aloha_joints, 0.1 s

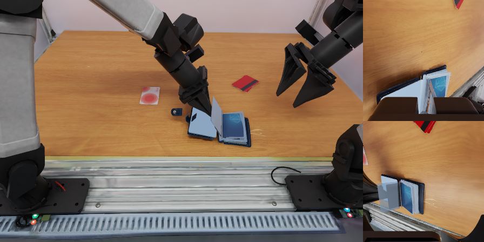R joints -7 81 54 -65 -31 0, 185 -238 112, 5 52 -85, -11 -85 -52, 55. L joints -46 112 68 -19 32 -48, 197 -64 49, -11 -64 -76, -5 -76 65, 0. Camera -196 31 425, 70 -3 -71, -3 -100 2
[-0.799, 1.959, 1.187, -0.333, 0.556, -0.844, 0.00, -0.117, 1.407, 0.947, -1.127, -0.547, -0.003, 0.75]

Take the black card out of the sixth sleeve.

[-0.856, 1.996, 1.316, -0.425, 0.450, -0.878, 0.00, -0.122, 1.423, 0.958, -1.127, -0.553, -0.017, 0.77]
